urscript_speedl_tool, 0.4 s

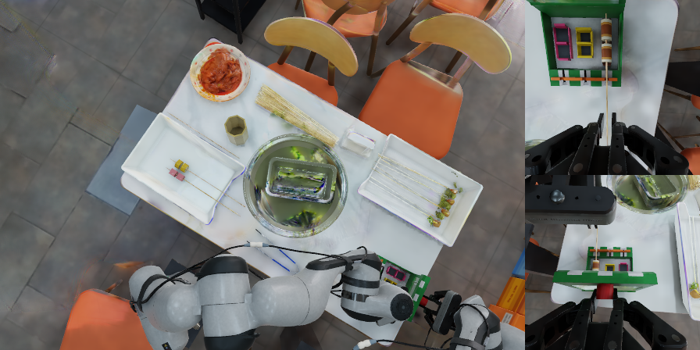R 520 1289 -237, -38 91 19, 44 -1 90, 27. L 322 1362 -191, -8 100 2, -45 -2 -89, 16. Camera 1475, 0 99 14, 100 0 0

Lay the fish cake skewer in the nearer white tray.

speedl(in_tool([0.000, 0.000, 0.000, 0.00, 0.00, 0.00]), a=5) # right
rq_move(182) # right
speedl(in_tool([-0.001, -0.001, -0.002, 0.00, 0.00, 0.00]), a=5) # left
rq_move(210) # left
